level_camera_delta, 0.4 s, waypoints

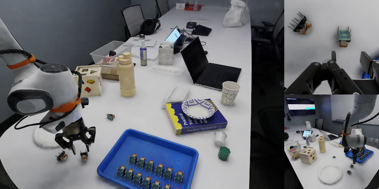R -250 564 470, 0 100 0, 97 0 23, 46. Camera 641, -2 56 83, 100 4 0

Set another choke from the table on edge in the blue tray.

R505556506500500498499
